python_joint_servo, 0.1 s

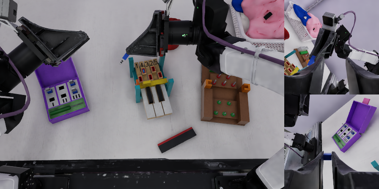R joints 26 102 63 29 -61 32, 329 24 232, 5 100 -6, 74 -8 -66, 13. L joints -7 68 28 60 43 -74, 303 133 309, 61 -75 23, -50 -14 86, 38. Camera -3 6 699, 40 -1 -92, -1 -100 1
right.servo_j([0.447, 1.772, 1.104, 0.500, -1.064, 0.563])
right.gripper.move(0.013)
left.servo_j([-0.123, 1.191, 0.485, 1.041, 0.753, -1.298])
left.gripper.move(0.038)

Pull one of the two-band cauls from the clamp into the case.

right.servo_j([0.606, 1.794, 0.882, 1.164, -0.532, 1.287])
right.gripper.move(0.000)
left.servo_j([-0.136, 1.197, 0.481, 0.940, 0.662, -1.372])
